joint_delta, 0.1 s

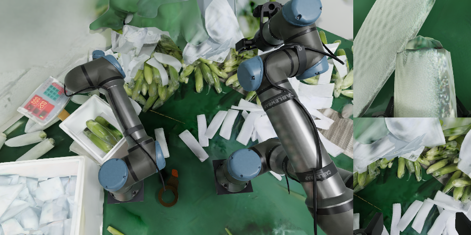R joints -73 -54 -111 -78 83 15, 376 -304 680, 49 1 -87, 2 -100 0, 88. L joints -66 -161 -64 -52 109 -85, 704 512 26, -23 28 -93, 94 31 -14, 67. Camera -195 13 1270, 46 -2 -89, -7 -100 -1

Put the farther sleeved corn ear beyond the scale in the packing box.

R500500500500500500501 L500499503493501500460
